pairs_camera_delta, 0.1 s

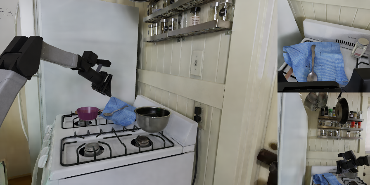R -171 12 926, 55 41 73, 73 19 -66, 44. Camera 380, 4 -98 -18

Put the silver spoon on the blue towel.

position x=-13 y=-18 z=-23 rotation rx=-0.4 ry=-1.4 rz=+1.7 grip=+4
